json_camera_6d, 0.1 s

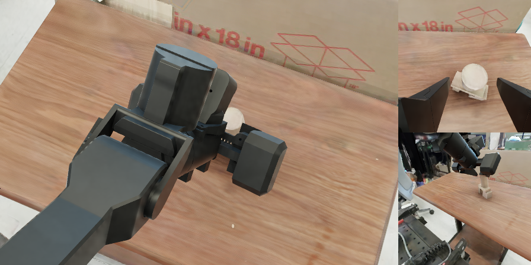R 33 -7 629, 44 -18 88, 85 39 -35, 58. Camera 667, 0 -43 -91
{"arm": {"position": [0.033, -0.007, 0.629], "rotation": [0.278, -0.904, -0.324, 0.852, 0.388, -0.351], "gripper": 0.058}}

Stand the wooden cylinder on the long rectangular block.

{"arm": {"position": [0.022, -0.009, 0.595], "rotation": [0.281, -0.903, -0.325, 0.850, 0.391, -0.353], "gripper": 0.058}}
